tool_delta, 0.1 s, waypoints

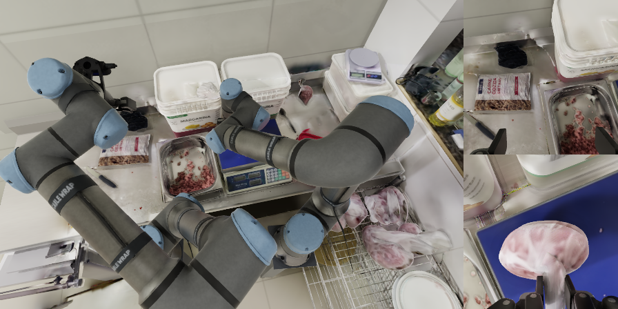R -2 914 643, 3 99 13, 99 -1 -17, 23. L -364 606 509, -5 88 47, 100 2 8, 88. Camera 1122, -1 87 50, 100 1 0

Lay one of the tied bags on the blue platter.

R498500514500500500477
